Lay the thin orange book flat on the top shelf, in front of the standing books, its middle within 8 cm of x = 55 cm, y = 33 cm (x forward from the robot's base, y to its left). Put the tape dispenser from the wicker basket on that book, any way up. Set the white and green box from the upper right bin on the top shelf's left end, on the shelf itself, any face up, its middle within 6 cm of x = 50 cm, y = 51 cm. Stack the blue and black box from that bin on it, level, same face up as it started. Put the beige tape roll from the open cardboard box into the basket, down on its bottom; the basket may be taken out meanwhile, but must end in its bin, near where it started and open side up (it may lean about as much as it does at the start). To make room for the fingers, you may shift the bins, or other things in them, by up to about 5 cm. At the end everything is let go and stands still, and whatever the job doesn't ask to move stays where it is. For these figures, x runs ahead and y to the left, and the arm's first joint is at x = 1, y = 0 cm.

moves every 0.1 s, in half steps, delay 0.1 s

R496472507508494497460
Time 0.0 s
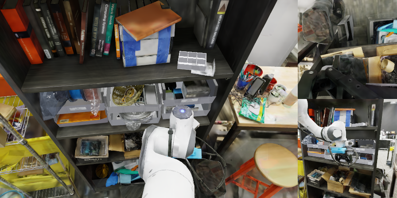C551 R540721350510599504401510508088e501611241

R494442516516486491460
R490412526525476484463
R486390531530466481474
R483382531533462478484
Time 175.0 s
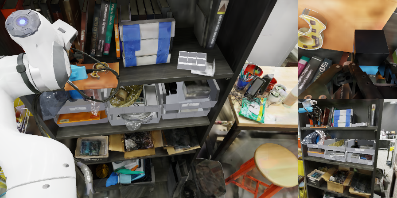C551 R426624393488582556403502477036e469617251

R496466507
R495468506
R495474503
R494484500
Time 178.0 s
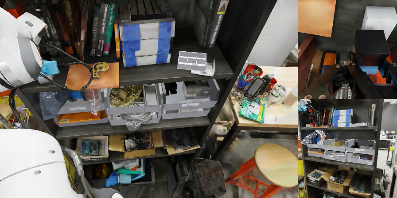C551 R403618394485580558404501474036e466619261

R477496501497504500490
R489498498
R491502498496504502490
R493502496
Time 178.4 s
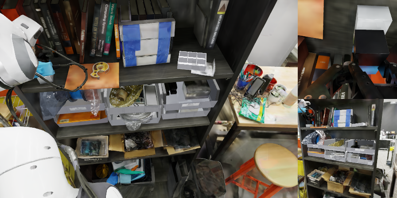C551 R399621395486581557403502474036e464621263

R494504498
R494504498496502502490
R491504498
R489504498499502504490
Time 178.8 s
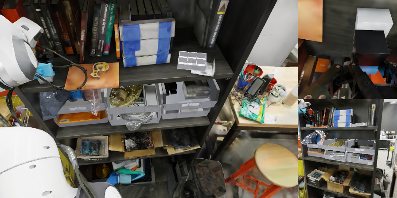C551 R399623395487581557403502475036e463621264

R484504497
R484502497
R484502497
R486502495500500506523
R486502495500500506523
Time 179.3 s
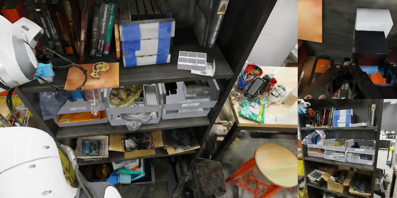C551 R399623395487581557403502475036e463621264

R486502495500500506523
R487498497502500504516
R491492498500500503506
R496492499
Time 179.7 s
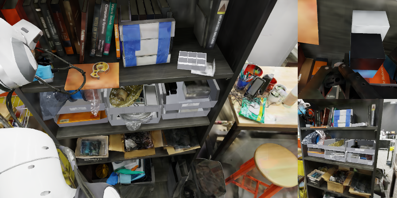C551 R398625395487581557403501476060e463621263

R499492499
R500490500
R500490500
R500490500
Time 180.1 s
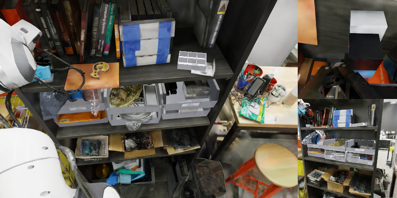C551 R397624395487581557403501476060e463621263

R500492500
R503496500
hold
hold
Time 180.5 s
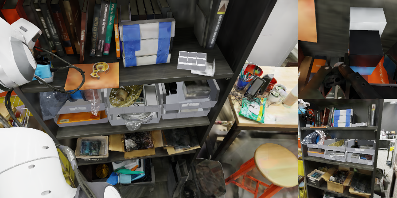C551 R397623395486581557403500476060e463621264

R503504497
R501504496
R501504496
hold
hold
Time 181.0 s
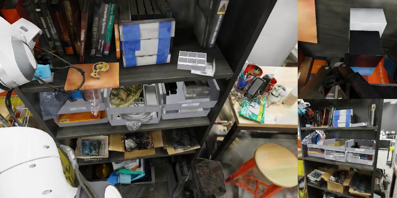C551 R397623395486581556403500476060e463621264

hold
hold
R502474491501498501506
R503450481503498503506
R515448468500500500527
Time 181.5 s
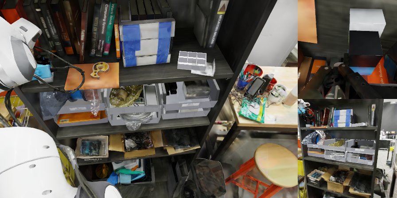C551 R397622394485581556403500475063e463621264

R529458459496502499522
R539470441496502496519
R541478432498502496509
R539488433
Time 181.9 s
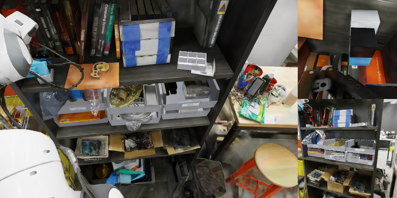C551 R400615388486582556403500475088e465620261

R538480427
R544468427501500501500
R537474450
R527488473
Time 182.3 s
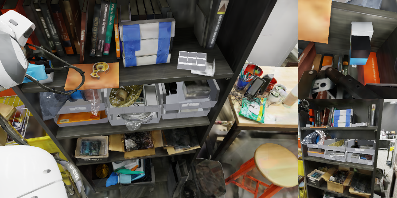C551 R404609377485582555403499475088e469617253

R515508492
R511518502
R512518505
R510514504
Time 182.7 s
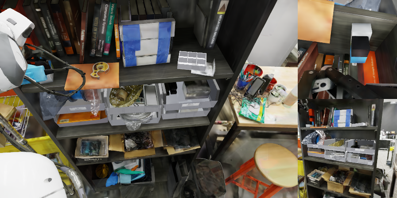C551 R406607374484582556403499475088e471617250

R509508502
R503504503
R499500504
R499498504
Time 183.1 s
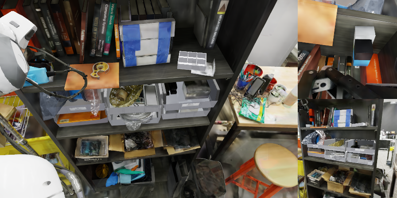C551 R407609374486582556403500476088e471617249

R497498503
hold
hold
hold
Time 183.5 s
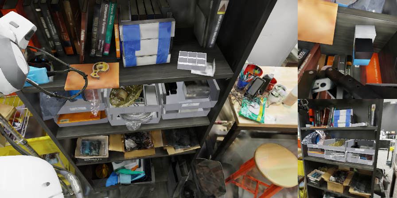C551 R407608374486581557403500475088e470617248

hold
hold
hold
hold
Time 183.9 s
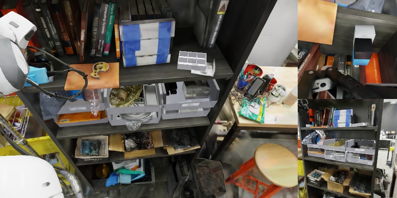C551 R407608374486581557403500475088e470617248

hold
hold
hold
hold
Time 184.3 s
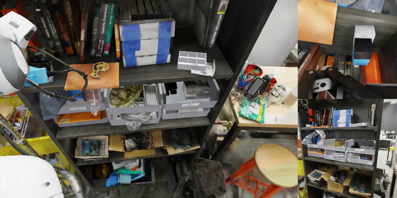C551 R407608374486581557403500475088e470617248

hold
hold
hold
hold
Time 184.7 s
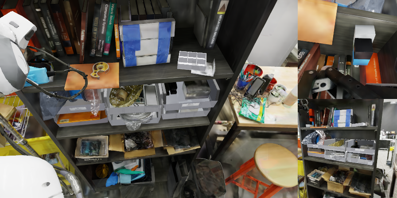C551 R407608374486581557403500475088e470617248

done
